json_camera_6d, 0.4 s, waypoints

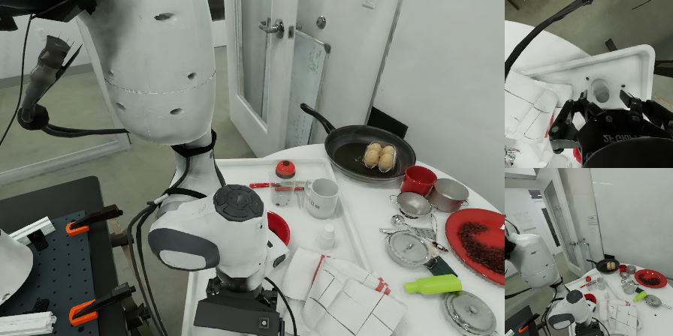R -20 305 640, 0 76 65, -99 -10 12, 72. Camera 710, 0 -76 -65
{"arm": {"position": [-0.020, 0.305, 0.640], "rotation": [-0.154, 0.641, -0.752, -0.988, -0.101, 0.117], "gripper": 0.072}}

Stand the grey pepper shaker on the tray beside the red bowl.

{"arm": {"position": [-0.016, 0.319, 0.651], "rotation": [-0.146, 0.644, -0.751, -0.989, -0.093, 0.113], "gripper": 0.072}}
